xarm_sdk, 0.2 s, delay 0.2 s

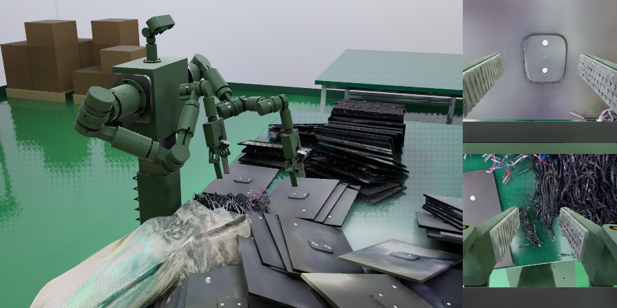R 316 -48 153, 20 -3 -98, -14 -99 0, 47. L 592 105 94, 23 2 -97, -12 -99 -5, 83. Camera 944 -1676 871, -32 88 -34, 94 34 0
right.set_servo_cartesian([315.8, -48.2, 152.6, 179.9, -11.6, -8.1])
right.set_gripper_position(472)
left.set_servo_cartesian([591.9, 105.2, 93.9, -176.9, -13.0, -7.6])
left.set_gripper_position(824)

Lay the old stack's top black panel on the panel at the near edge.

right.set_servo_cartesian([316.0, -47.9, 152.4, 179.8, -11.7, -8.1])
right.set_gripper_position(497)
left.set_servo_cartesian([592.0, 104.0, 81.9, -177.0, -13.0, -7.5])
left.set_gripper_position(845)
